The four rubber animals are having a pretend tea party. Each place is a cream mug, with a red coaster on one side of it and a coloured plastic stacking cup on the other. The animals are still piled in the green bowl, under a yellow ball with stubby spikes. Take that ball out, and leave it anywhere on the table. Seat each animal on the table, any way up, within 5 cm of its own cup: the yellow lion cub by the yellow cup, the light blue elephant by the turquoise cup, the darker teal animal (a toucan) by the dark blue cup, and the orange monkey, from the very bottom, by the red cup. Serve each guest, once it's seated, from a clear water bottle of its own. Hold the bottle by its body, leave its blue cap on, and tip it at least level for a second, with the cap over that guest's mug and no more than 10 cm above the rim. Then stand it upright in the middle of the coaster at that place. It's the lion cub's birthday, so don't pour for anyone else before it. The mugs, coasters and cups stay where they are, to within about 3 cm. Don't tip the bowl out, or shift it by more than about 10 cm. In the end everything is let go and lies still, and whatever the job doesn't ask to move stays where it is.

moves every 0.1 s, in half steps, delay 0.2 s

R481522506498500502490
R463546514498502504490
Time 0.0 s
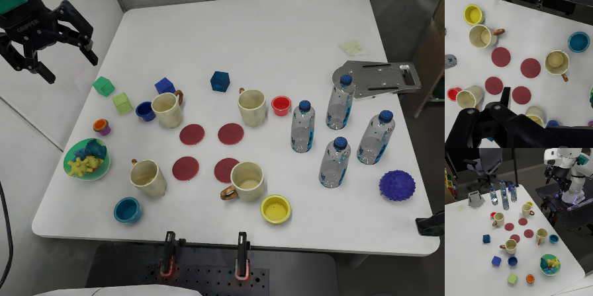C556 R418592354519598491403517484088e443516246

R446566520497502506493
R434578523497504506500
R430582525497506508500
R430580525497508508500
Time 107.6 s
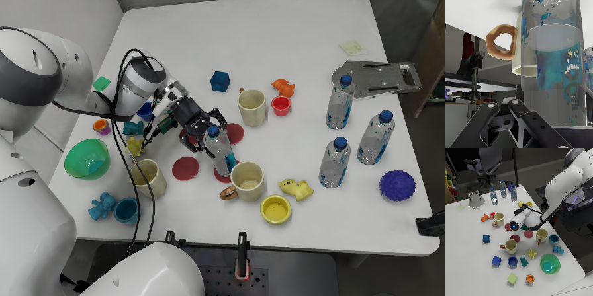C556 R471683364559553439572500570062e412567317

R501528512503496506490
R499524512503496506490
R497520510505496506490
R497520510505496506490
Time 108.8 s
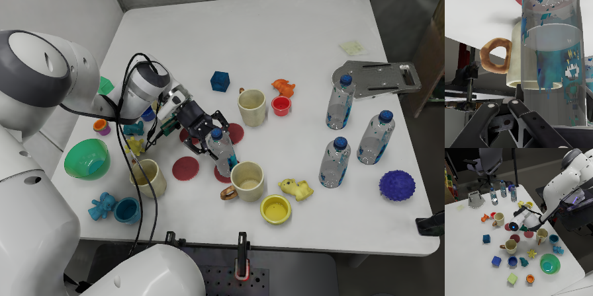C556 R472688366559555441571500570062e413569319

R500494498
R500494498
R500496496
R500498496
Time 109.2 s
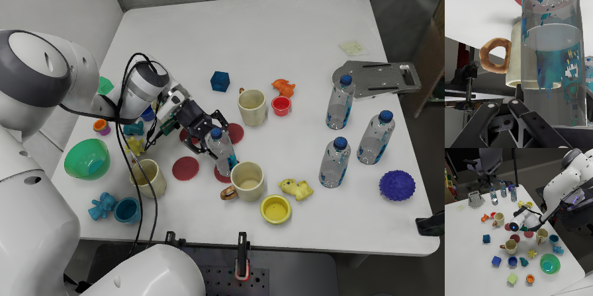C556 R471688366560555441570500571062e413569319

R499498494
R501498494
R501498494
R501498494
R500498496
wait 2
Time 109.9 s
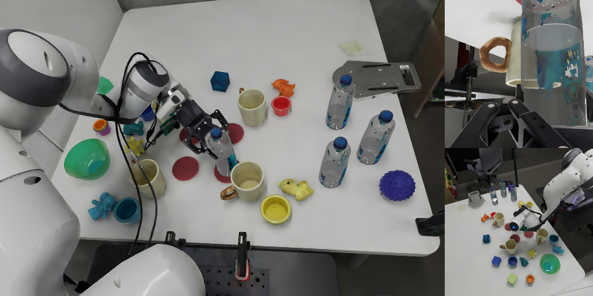C556 R471687366559555441570500571062e413569319

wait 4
R500500500500500500526
R500500500500500500526
R500500500500500500526
R500500498500500500519
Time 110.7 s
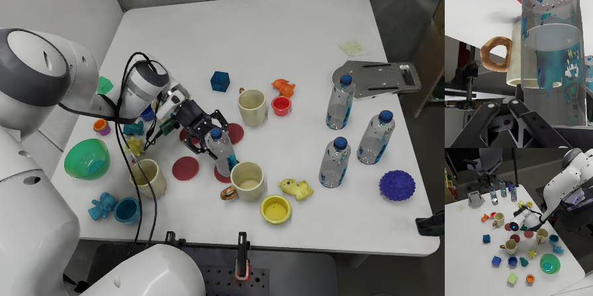C556 R471687366559555441570500571065e413569319

R472478525498500500510
R447456550
R436446563
R437450567
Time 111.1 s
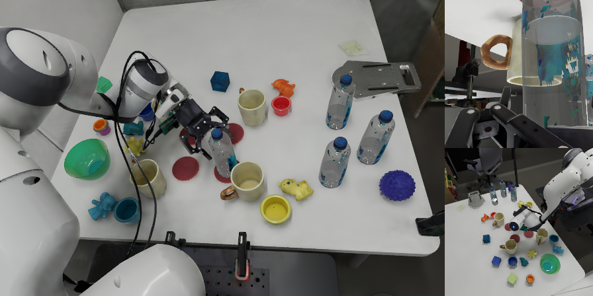C556 R470685366559555441571500571088e413568318

R460458564500496500500
R482466562498492498500
R519470564496486496500
R543472568496482496500
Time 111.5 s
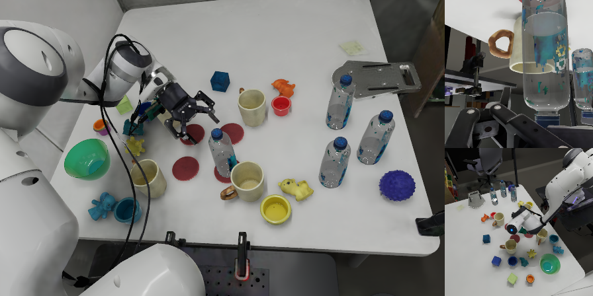C556 R462676375560555442570499571088e413568318

R561474570496480496500
R575482565496480496500
R583492562496478496500
R585502562498476498500
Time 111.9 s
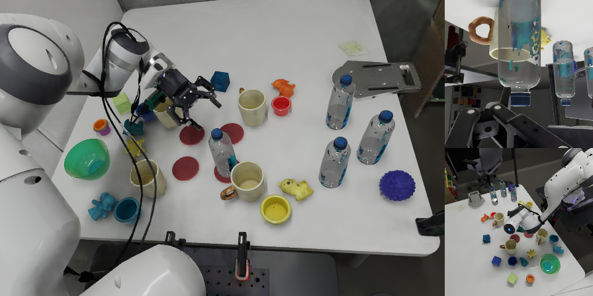C556 R468669382565553446564499577088e414568319

R588512557500474498500
R592520551500474498500
R595526543500474498500
R596530536500476500500
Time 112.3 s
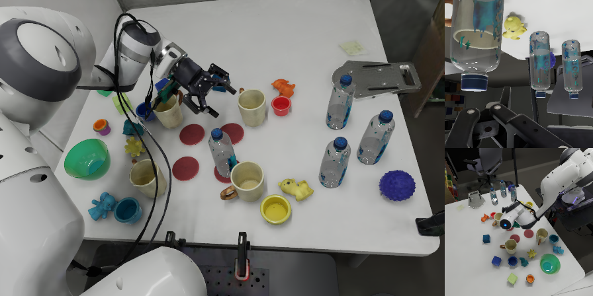C556 R479665389570552451557499582088e417567320

R598532532500476500500
R596532530500476500500
R596532530500476502500
R596532530500474502500
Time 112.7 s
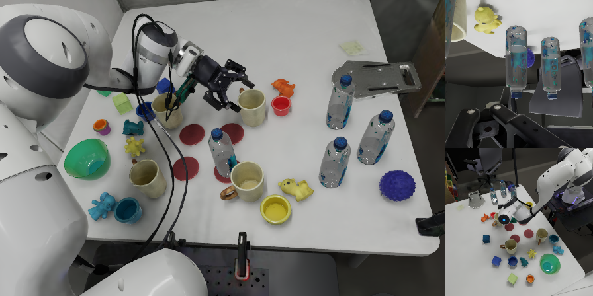C556 R495667394576552460548498588088e421567322

R596532530500474502500
R595532528500474502500
R595532528500472502500
R595530528498472500500
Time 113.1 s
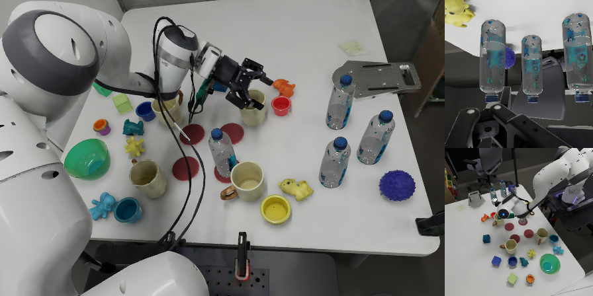C556 R509669396579552468539498592088e425567323

R595530528498470500500
R596532530496468500500
R593532529496468502500
R567528525496476500500
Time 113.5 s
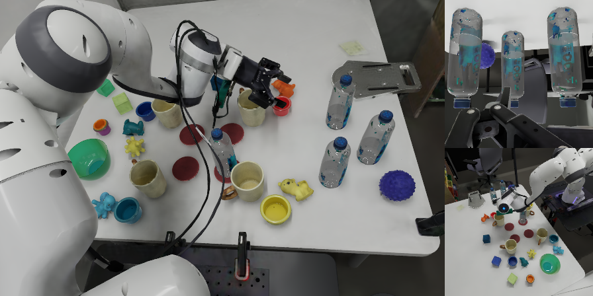C556 R524672399582553478527498596088e430567324

R559524524498478500500
R551522527498478500500
R547522527498478500500
R547522523496480498500
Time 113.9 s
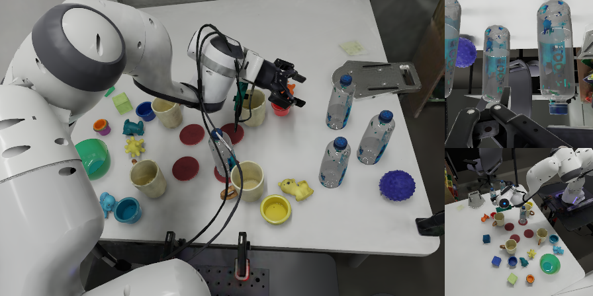C556 R534674400583555486518499598088e434568326

R538520520496484498500
R534518521498486498500
R528518521498486498500
R527516523498486498500
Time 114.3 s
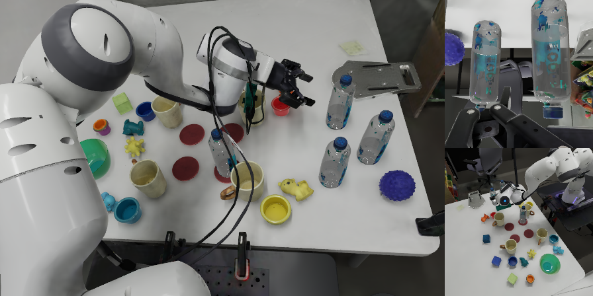C556 R540675401583555491512499599088e437568327

R526516521498486498500
R526516521498486498500
R526516521498486498500
R520516518498488498500
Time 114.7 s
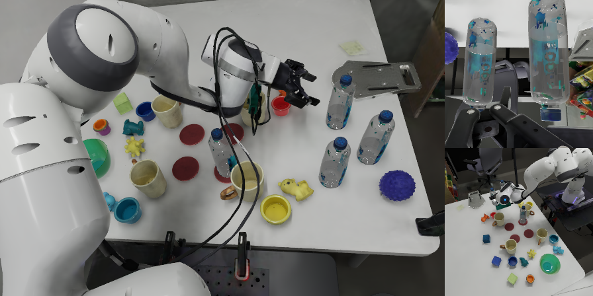C556 R543676402583555493509499600088e438569327

R514514519498490498500
R510514517498492498500
R508512517498492498500
R508512517498492498500
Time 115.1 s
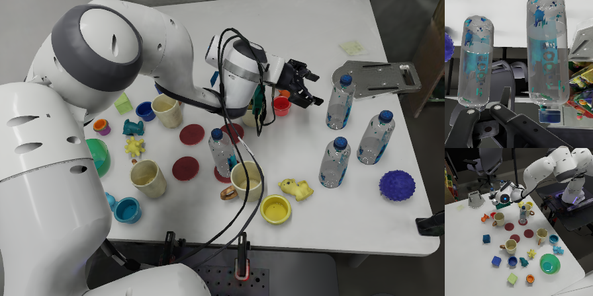C556 R545676402583556495507499600088e439570327

R508512517498492498500
R508512515498494496500
R505508514
R503504514
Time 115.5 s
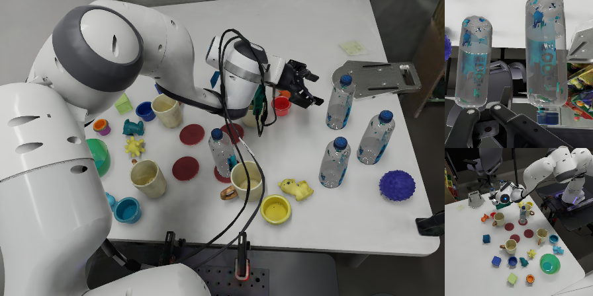C556 R545677403583556496505500600088e439570328

R501500510
R499498506
hold
R498498498
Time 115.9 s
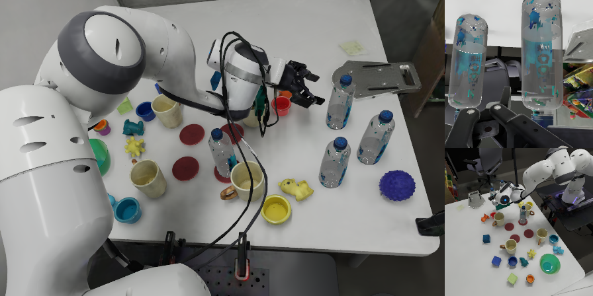C556 R546678404584555497503501600088e439573328

R498498496
R497500494
R497500494
R499500494
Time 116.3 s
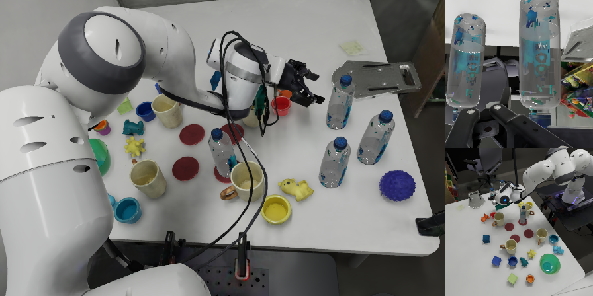C556 R546678405584554497503500600088e439573329

R499500494
R499500494
R499500494
R499500494
R499500494
R500498496
R500498496
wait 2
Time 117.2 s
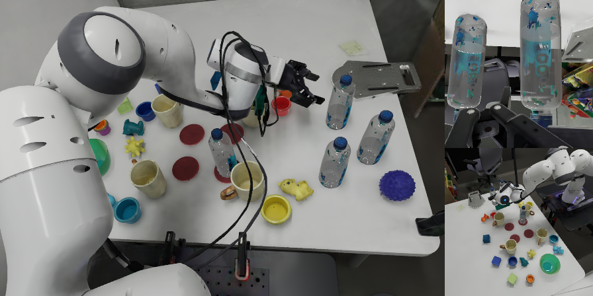C556 R546678405584554497503500600088e439573329

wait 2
R524514498
R546530497
R564542499
R563542506
R558544518
R549544525504494504500
R541542528504494504500
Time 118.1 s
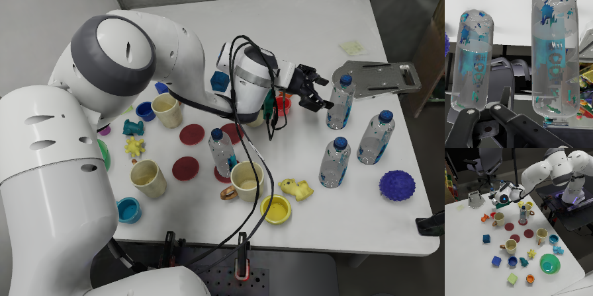C556 R553681401584554494506502600088e442576330

R535540527504494504500
R529536527504494504500
R523534526504494504500
R521532526504494504500
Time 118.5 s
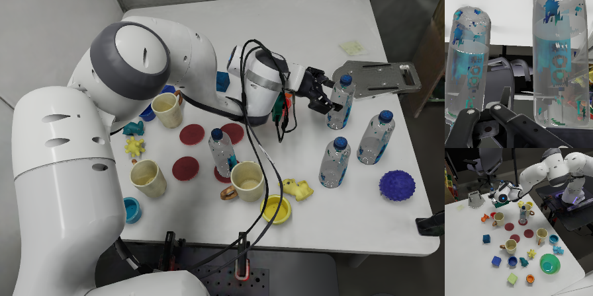C556 R559684401584553494506502600088e446580331

R519532524504494504500
R521532524504494504500
R520532522505496506500
R516528522505496506500
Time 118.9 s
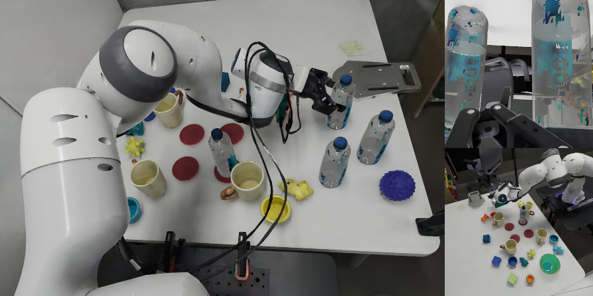C556 R562686401585553494506502600088e448582331

R510526523503496506500
R506524523502494504500
R504522522502494504500
R504522520504496504500
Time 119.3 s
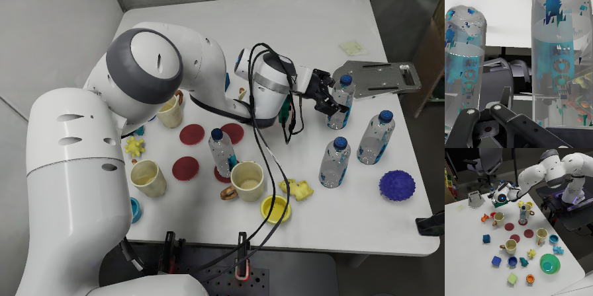C556 R563687401584553494506502600088e449583332

R504520520504496504500
R506518517502496504500
R505514512
R505508508
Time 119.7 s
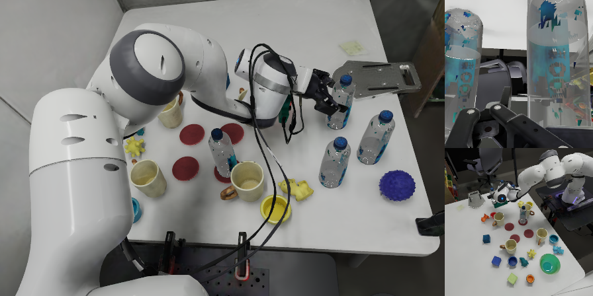C556 R563688403584554496505501600088e450584332

R500502504
hold
R496496500
R498496498
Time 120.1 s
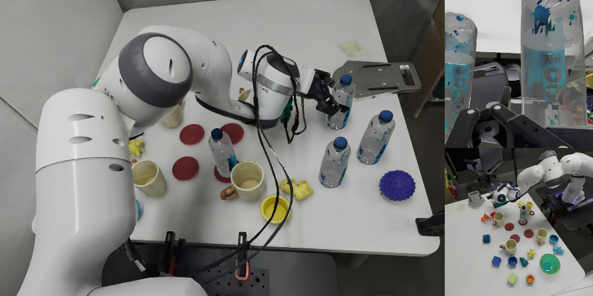C556 R564690404584555497504500600088e452586332

R498498496
R498498496
R498498496
R498498496
R498498496
R498498496
R498498496
R498498496
R500498496
R499498494
R499498494
R500496496
R500496496
R500496498
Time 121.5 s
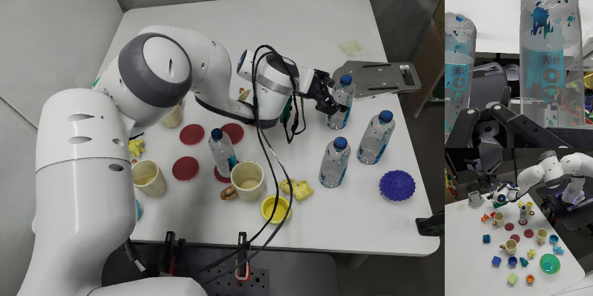C556 R564690404583555497503501600088e452586332

R500496498
R500494498
R500494500
R500494500502500500460
R502496500502500500460
R502498498500500500460
R500500500500500500460
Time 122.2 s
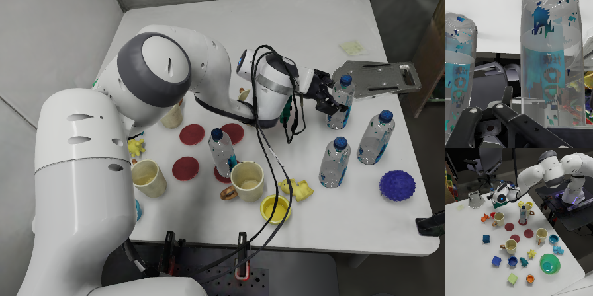C556 R564690404584555497503501600080e451585332

R500500500500500500460
R500502500500500500460
R500502500500500500460
R500502500500500500460
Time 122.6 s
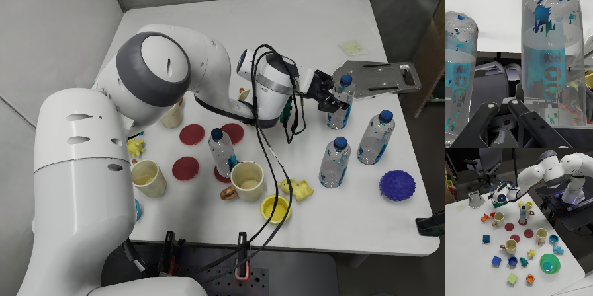C556 R564690404584555497504501600062e451585332

R500484500
R500466500
R488450503494496501490
R477438506488490501490
R451438509476482502490
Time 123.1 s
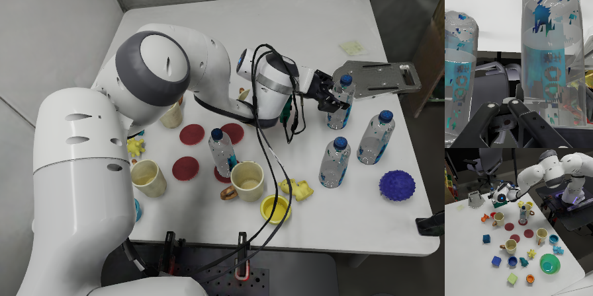C556 R564689404583555497503501600062e451584332

R431442509466476503490
R414448507458472502490
R406454506454470503490
R404456504454470505490
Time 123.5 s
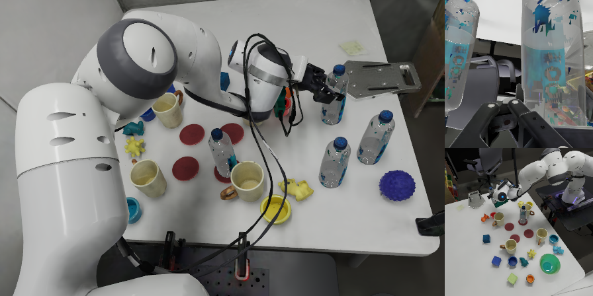C556 R559682406583555499495509599062e448578331

R408458503452470505490
R410458503452468505490
R414456503452468505490
R414458503454468505490
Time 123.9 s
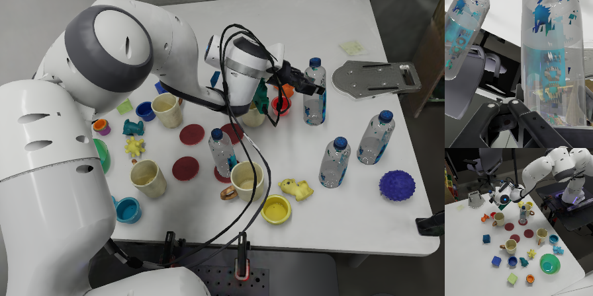C556 R542677409582557501476533591062e441569328

R414460503454468505490
R414464503454468505490
R414468505454466505490
R414472505454466503490
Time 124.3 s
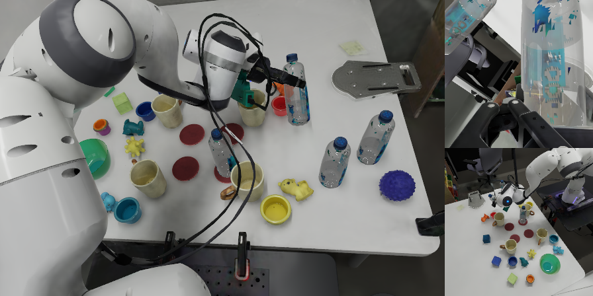C556 R528674411581559503459551576062e438562324

R416474503456466503490
R416478503456466503490
R416482503456464503490
R416488503456464503490
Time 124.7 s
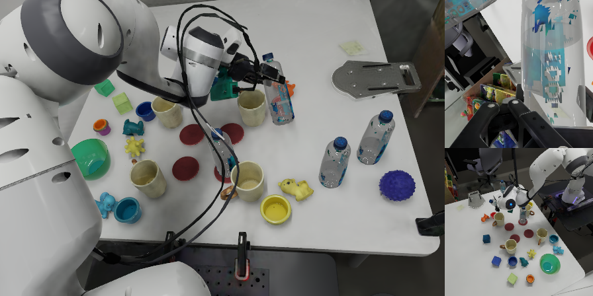C556 R513672413578562505445565553062e436557321

R418490502458464502490
R420494502458464502490
R420496502460464500490
R420496502460464500490
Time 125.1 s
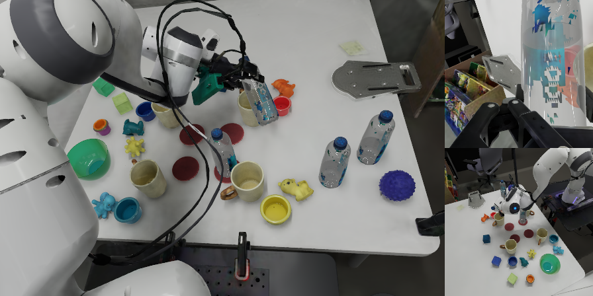C556 R497673414575565507435572526062e434554319

R420496504460464498490
R422494504457464496490
R424494508457464494490
R427492514457466492490
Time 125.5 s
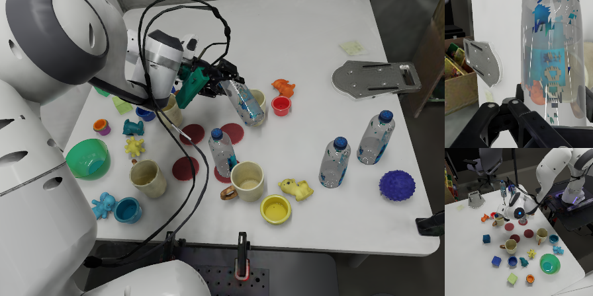C556 R482675414573568509432573497062e432553318

R427492518459466490490
R428494522459468488490
R430498523457468488490
R430504525457468488490
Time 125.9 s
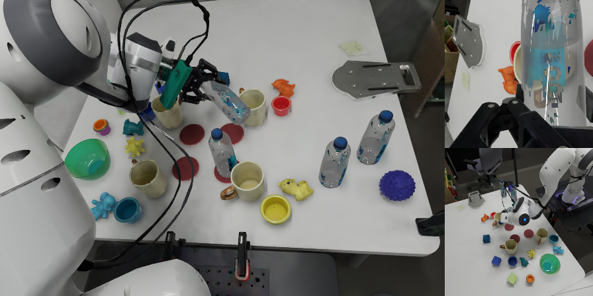C556 R470675414572569509436571472062e430553317

R430512527457470488490
R428516527457472488490
R430518527457474488490
R452518523467482491490
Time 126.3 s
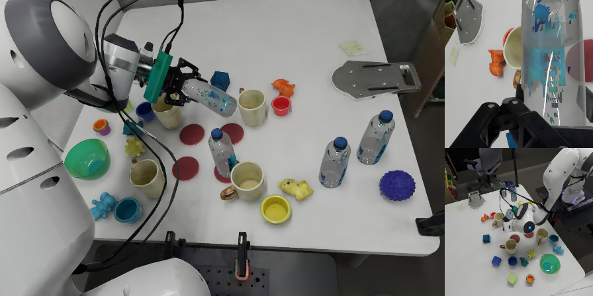C556 R456674415574567509449564442062e426555317

R458518522471486493490
R466516520473490493490
R470514519475492494490
R470514519477492494490
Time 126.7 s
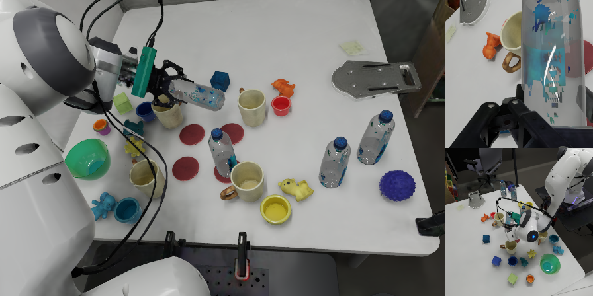C556 R446675417576565509462555426062e423560319

R480514516483496496490
R485514514486500497490
R487514511488500497490
R487512511488500497490
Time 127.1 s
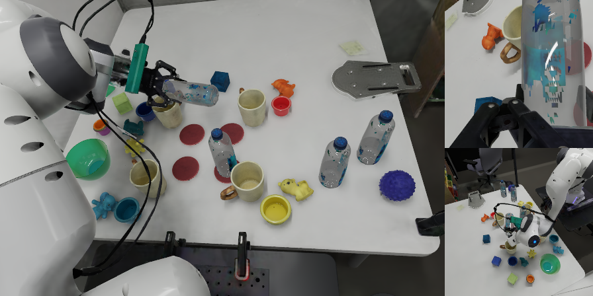C556 R441676418577564508469548418062e421563320

R487512511488500497490
R485512510488500497490
R489512509490502497490
R493512509492504499490
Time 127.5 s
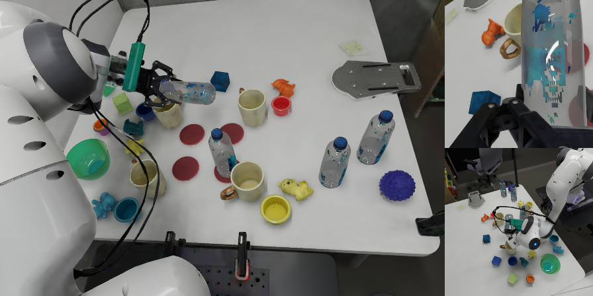C556 R439676418577563508472544415062e420565320

R499512508496506498490
R503512506496508500490
R505512506496508500490
R505510506498508500490
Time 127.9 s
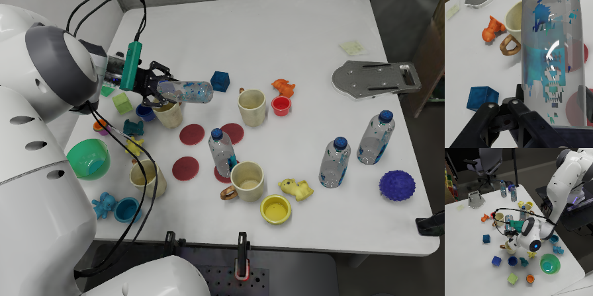C556 R437676419577563507474542413062e419566321

R503508510
R503504512
R503498512
R503496510
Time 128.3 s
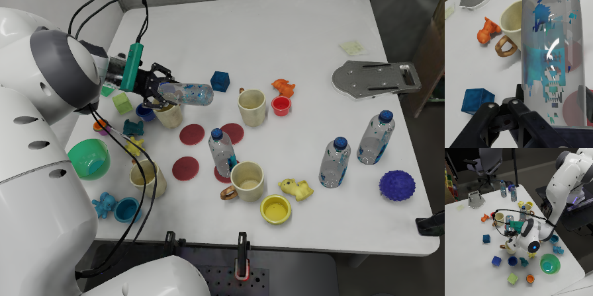C556 R437678418578563504472541413062e419568321

R500494504
R500496500
hold
hold
